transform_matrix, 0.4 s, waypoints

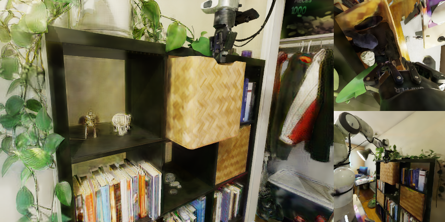R 512 105 325, 5 0 -100, -94 33 -5, 40. Camera 75 690 257, 77 -60 -19, -61 -79 3
matrix: -0.333 -0.941 0.050 0.512 -0.943 0.334 0.001 0.105 -0.018 -0.046 -0.999 0.325; gripper: 0.040

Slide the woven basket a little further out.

matrix: -0.047 -0.999 0.003 0.491 -0.999 0.047 0.010 0.100 -0.010 -0.003 -1.000 0.310
